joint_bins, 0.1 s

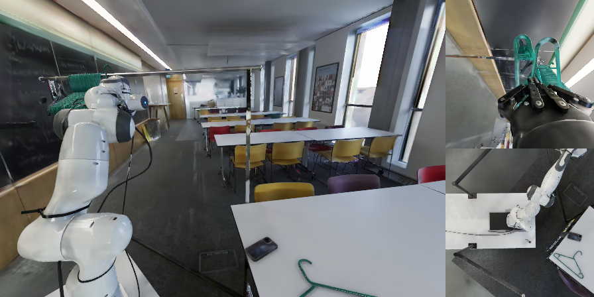R joints 44 25 19 -68 84 131 -5, 318 778 688, -35 94 -1, -4 -1 100, 6. Camera -22 -540 721, 70 66 -29, 68 -73 -3

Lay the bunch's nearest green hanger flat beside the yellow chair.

127 125 128 124 130 128 127 0
